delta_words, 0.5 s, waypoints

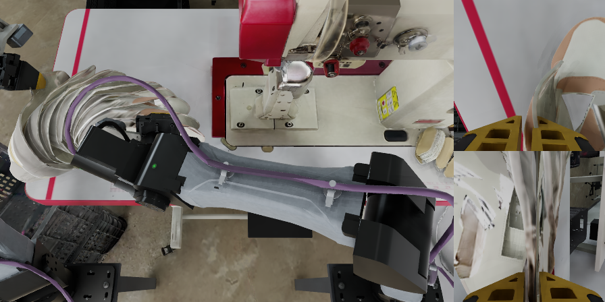R -117 531 265, -9 61 79, 9 -78 62, 5. L -398 590 395, 52 83 20, 83 -45 -33, 3. Camera 697, 0 93 37, 100 0 0

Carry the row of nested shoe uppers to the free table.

R left 9 down 25 near 22 tipnear 3 ccw 1 tipleft 1 close 5 L left 13 down 20 near 31 tipnear 4 ccw 1 tipleft 4 close 3
